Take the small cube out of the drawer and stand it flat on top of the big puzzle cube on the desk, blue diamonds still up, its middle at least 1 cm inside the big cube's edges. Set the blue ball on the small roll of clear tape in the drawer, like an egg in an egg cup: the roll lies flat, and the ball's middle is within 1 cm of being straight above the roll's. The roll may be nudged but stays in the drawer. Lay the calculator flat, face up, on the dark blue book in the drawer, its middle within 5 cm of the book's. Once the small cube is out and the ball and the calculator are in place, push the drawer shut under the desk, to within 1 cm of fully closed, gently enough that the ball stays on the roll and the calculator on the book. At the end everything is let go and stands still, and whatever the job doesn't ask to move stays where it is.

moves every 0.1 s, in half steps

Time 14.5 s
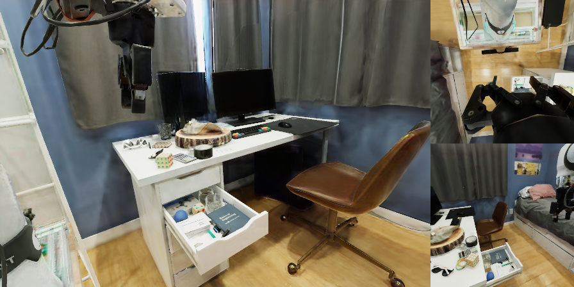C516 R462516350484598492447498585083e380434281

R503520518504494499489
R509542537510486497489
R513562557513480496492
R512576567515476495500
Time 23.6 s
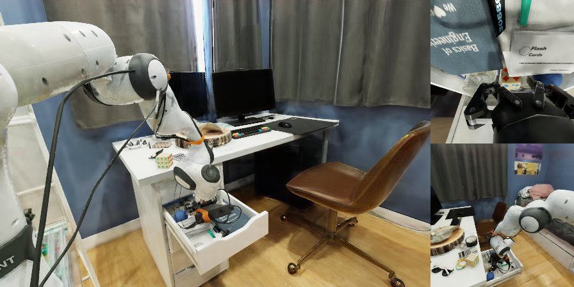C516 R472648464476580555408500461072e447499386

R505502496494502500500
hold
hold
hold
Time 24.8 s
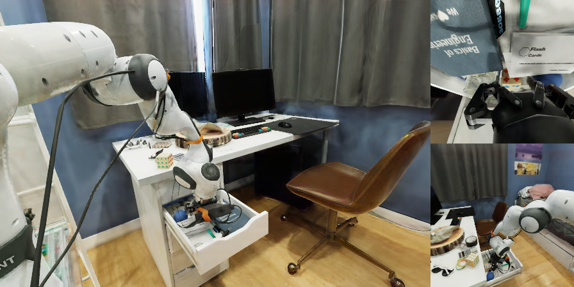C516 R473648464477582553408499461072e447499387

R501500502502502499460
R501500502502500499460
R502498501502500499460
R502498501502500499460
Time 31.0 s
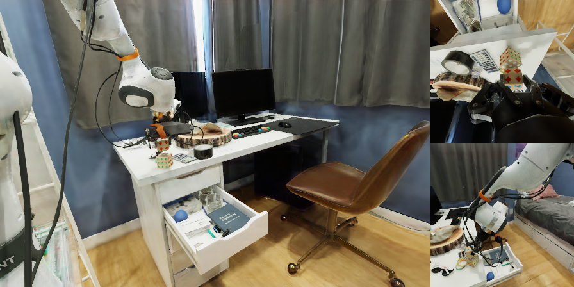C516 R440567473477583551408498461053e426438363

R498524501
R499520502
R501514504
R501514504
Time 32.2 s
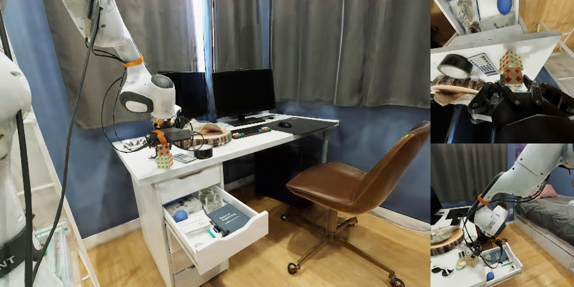C516 R440572473477582552408499461053e426441366

R499504498
R499504498
R499504498
R499504498
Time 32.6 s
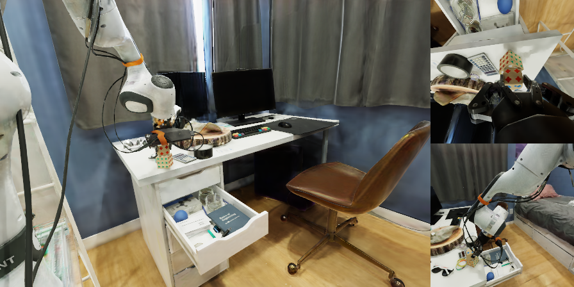C516 R440572473477582553408499461053e426441366

R499504498
R499504498
R499504498
R499504498500500500525
R499504498500500500525
R499504498500500500525
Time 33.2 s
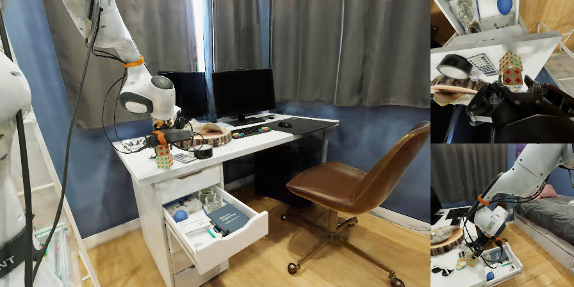C516 R439573473477582552408499461060e426441366

R500500500500500500517
R502490506502500499509
R502484508
R502484506
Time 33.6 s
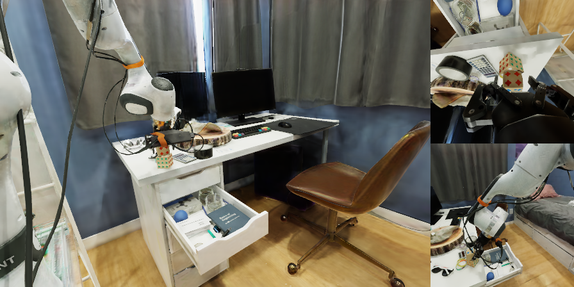C516 R440574473477582552408499461078e427442367

R501488502
R499490498
R499492496
R498494494
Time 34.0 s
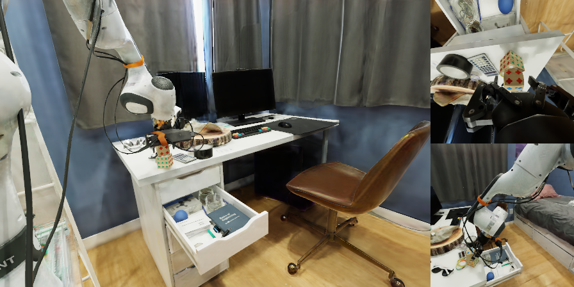C516 R440573474477582553408500461078e427441367

R498496494
R501472489
R502448487
R507430489496498501500
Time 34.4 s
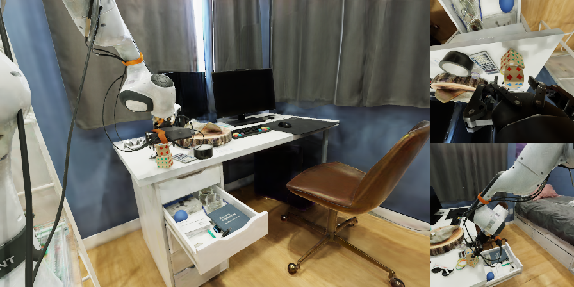C516 R440571474478582553408501461078e426440366

R509420495494498500500
R514440517481492493500
R516462537471486488500
R516488558461484483500
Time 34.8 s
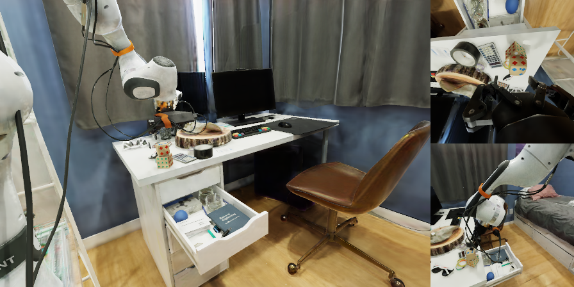C516 R443559478479586547411503455078e425437361

R520504580458484479500
R520518571466490483500
R528534579464488480500
R534544584461486476500
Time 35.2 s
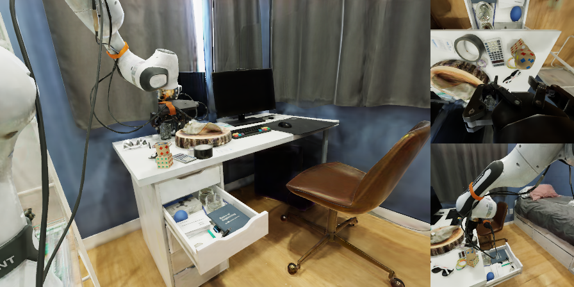C516 R445556486483593531415502447078e422442368

R538558583456482472500
R538568583455482470500
R528564565465488473500
R524572551470490476500
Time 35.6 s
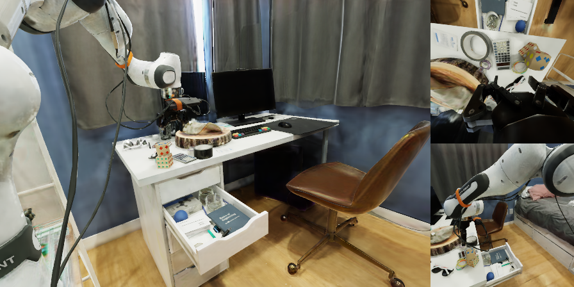C516 R449562495489598514421500439078e422456379

R519570536472492477500
R518564526474492477500
R517556522476494478500
R516548518480496481500
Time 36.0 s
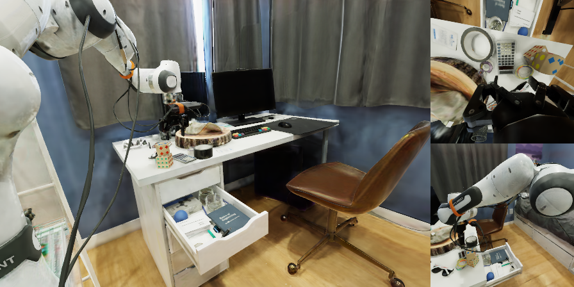C516 R450569498495600504424499435078e422467385

R514536512485498484500
R514532510485500486500
R514532506485500486500
R514532504485500486500
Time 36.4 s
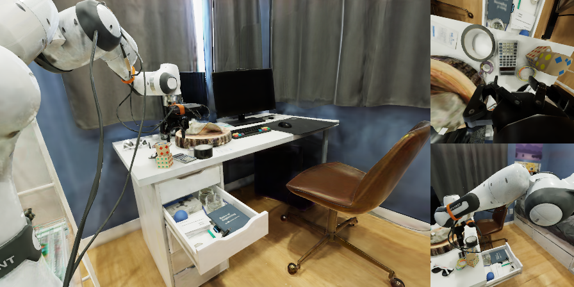C516 R450571500498600500426498433078e422474388

R516534504486500483500
R513536502487500485500
R511530501488500487500
R510524499490502488500
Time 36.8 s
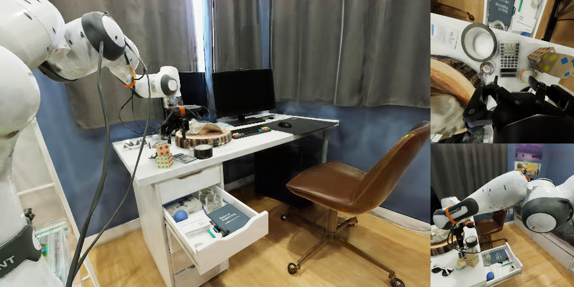C516 R451574501500600497427498432078e423479389

R510518499492502488500
R509514495492504488500
R508514493492504488500
R508514491493504490500
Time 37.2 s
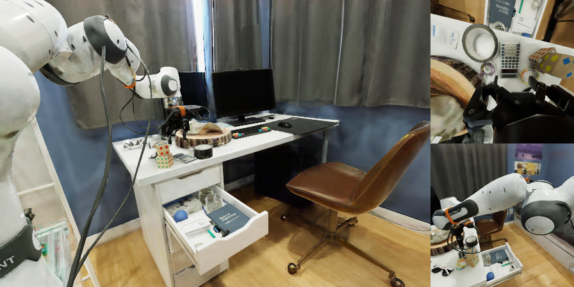C516 R451575501501600496427498432078e423481390

R505514496493502492500
R502510499496502493500
R499504502
hold
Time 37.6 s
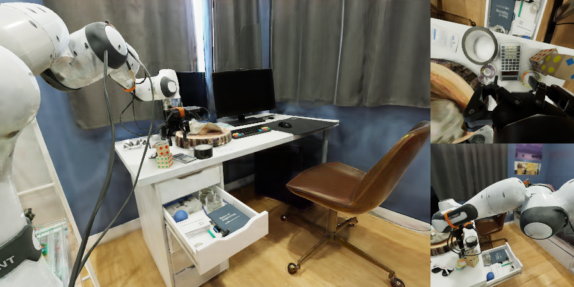C516 R452577500505600493426499433078e423484390

hold
R501496498
R503496497
R501498496
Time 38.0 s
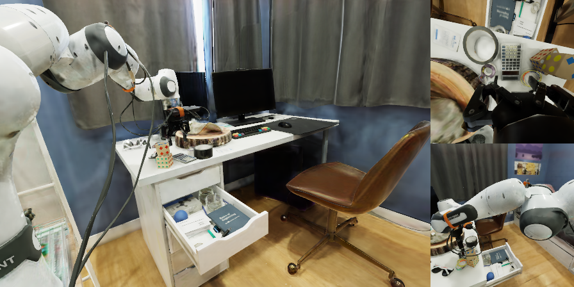C516 R452576501506600494426500433078e423484390

R499498496
R499498496
R499498496
R499498496
R500516494
R500534494
R502554493
R501564498503498503500
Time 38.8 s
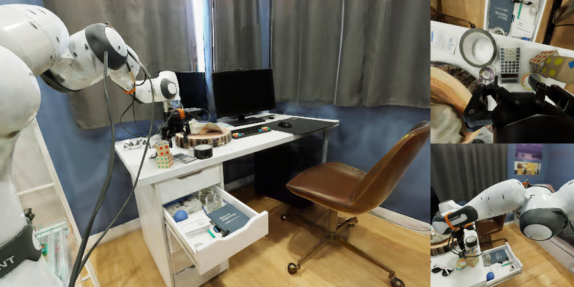C516 R453579499506599491426498433078e423485390

R499560504505498503500
R497556509507498504500
R495548512507498504500
R493540512507498504500
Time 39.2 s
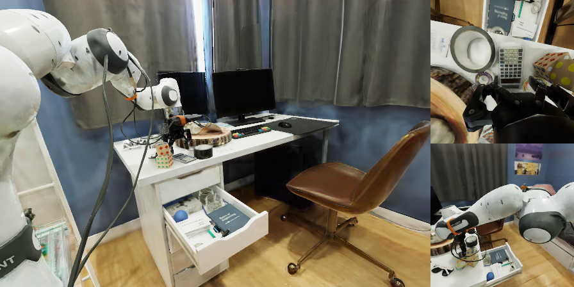C516 R453586497506599491425499433078e423487391

R493536512507498504500
R494528514507498504500
R494526514507498504500
R494526514506498505500
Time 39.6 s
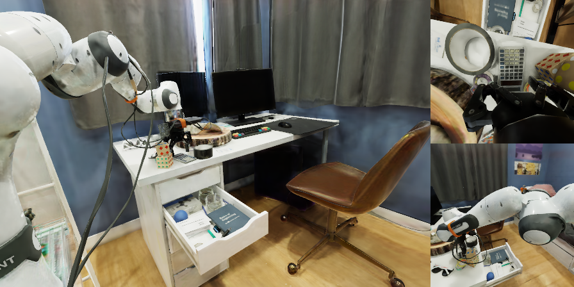C516 R454589497506599491425499433078e423489391

R494528514506498505500
R494530514507498504500
R493528517508498506500
R493522519508498506500
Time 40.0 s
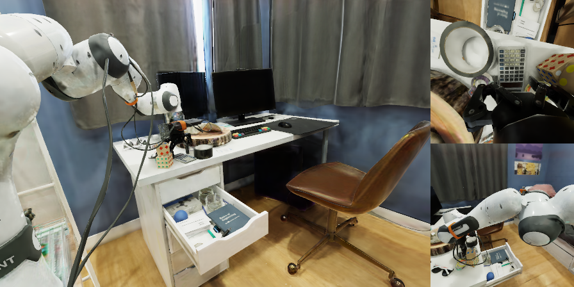C516 R454592497506599491425499433078e423490391

R493516517508498506500
R493512519507498504500
R493510519507498504500
R493510517507498504500
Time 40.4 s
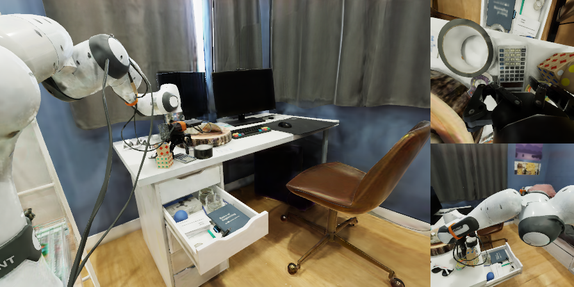C516 R453592497506600492425499434078e423490391

R496510514506498505500
R499508509
R502506506
R501502504
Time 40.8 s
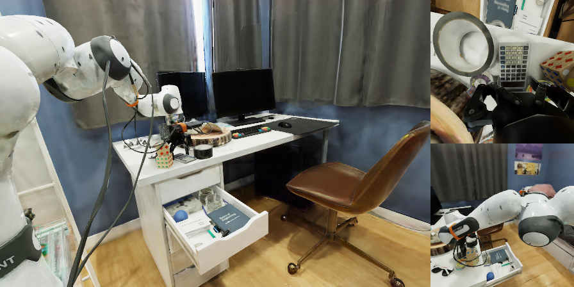C516 R453594498504600494426499433078e423491391

R499498504
R497498503
hold
hold
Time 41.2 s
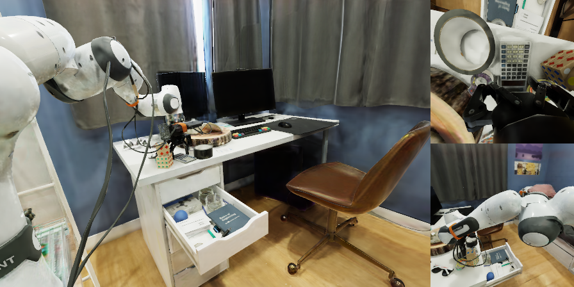C516 R453593499504600495426499433078e423491391

hold
hold
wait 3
R501498498500500500460
R501498498500500500460
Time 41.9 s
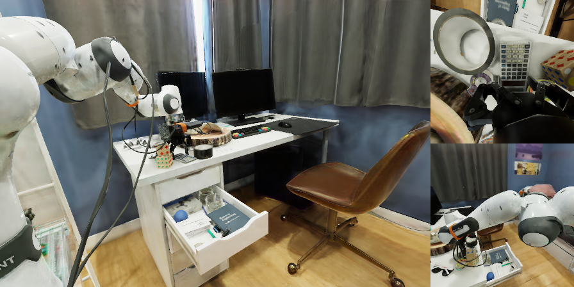C516 R453594499504600495426499433073e423491391

R501498498500500500460
R501498498500500500460
R501498498500500500460
R501498498500500500460
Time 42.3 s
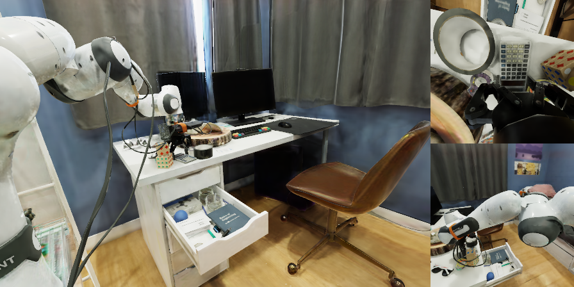C516 R453594499504600495426499433071e423491391

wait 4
R501472498
R501444498
R503406495
R502376493
R516374470
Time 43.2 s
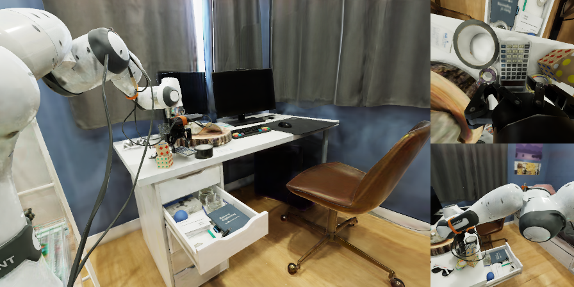C516 R454585501504600497426501433071e423487391

R530384453494502500490
R548424431494502500490
R558458417494504500490
R564482409494504500490
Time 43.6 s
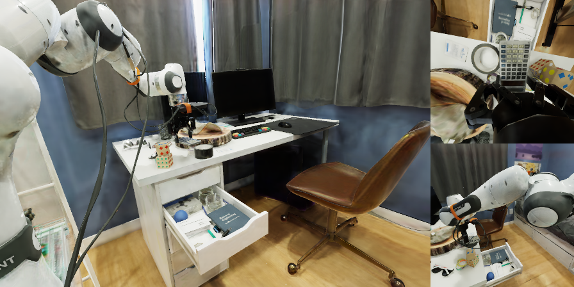C516 R462571494504600495425500434071e424474387

R545494430
R543496435e510438472
R545496436500502500490e514440471
R557494432
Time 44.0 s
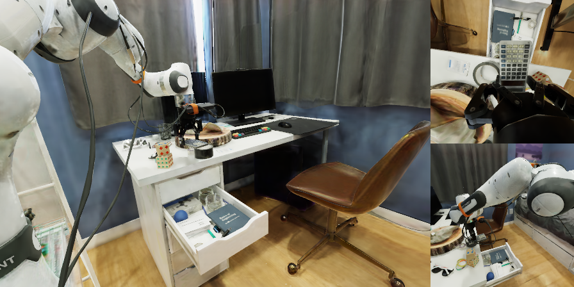C516 R470572485504600494423499436071e425467384

R548492444
R549494443502500499490
R551496442502502499490
R556500437
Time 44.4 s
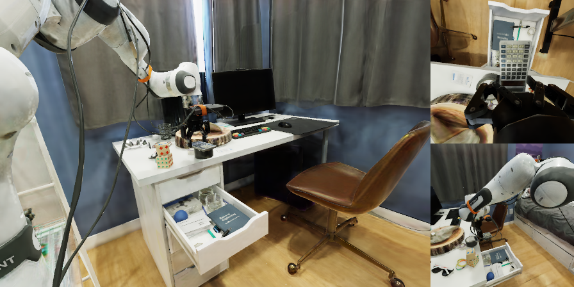C516 R478573478503600494422498437071e427462382

R547500448
R549508449502500499490
R550518451501502498490
R555528448
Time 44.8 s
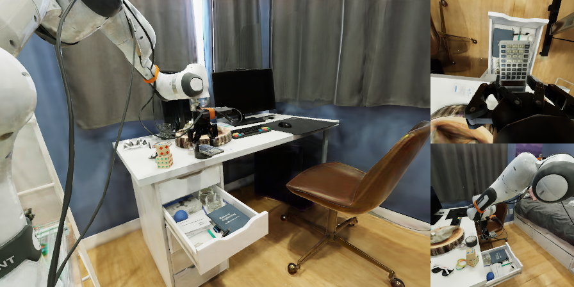C516 R487576468503600493421498439071e431459380

R544524459
R541536464502502499490e529500493
R539546471e533510498
R540560475504504501490
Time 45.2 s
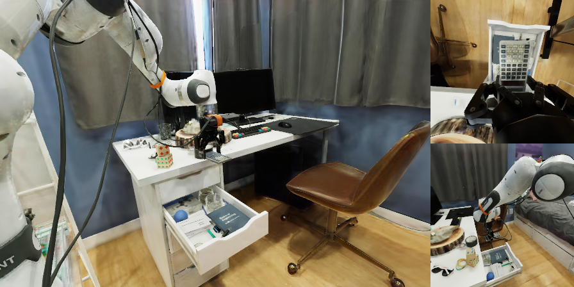C516 R494583461502600493420498440071e434459379

R535554483
R531566493
R525578501502502499490
R523590506
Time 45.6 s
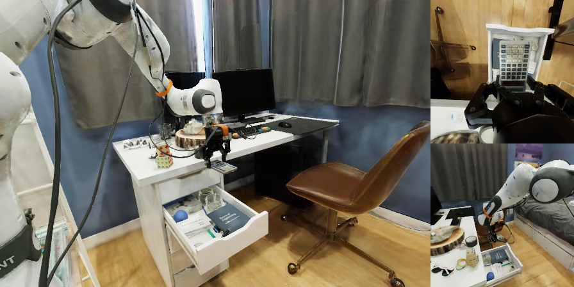C516 R498592456502600492419497442071e437463380

R520578511
R522582516504502499490
R522584523
R524592524506502498490
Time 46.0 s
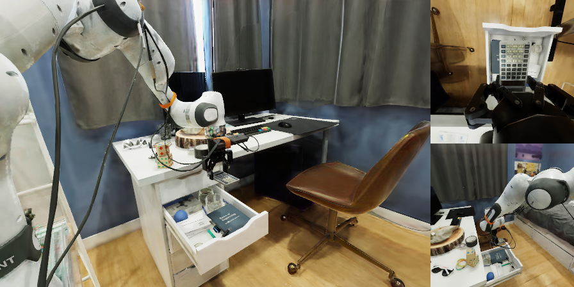C516 R500602454502600492418497443071e439469383

R520580525
R522586525504502499490
R522590525
R524596524506504500490e541590510
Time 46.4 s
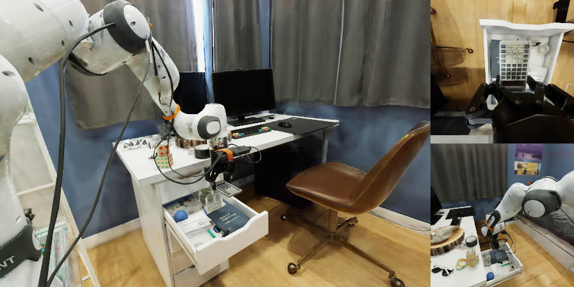C516 R502613453502600491417497444071e442477385

R522582525506504500490e537578505
R520586525506504500490
R518580526
R515576527
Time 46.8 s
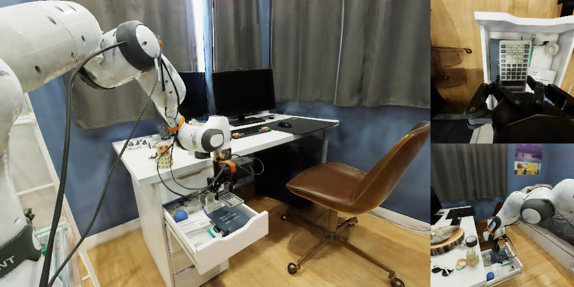C516 R504625453501600492416497445071e446486386

R513570528
R511562528
R510546526
R508538527
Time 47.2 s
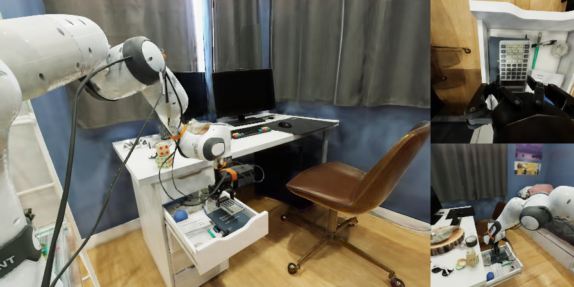C516 R504634453502600492417497444071e447494386

R508532527
R506530525
R505530524
R505532522
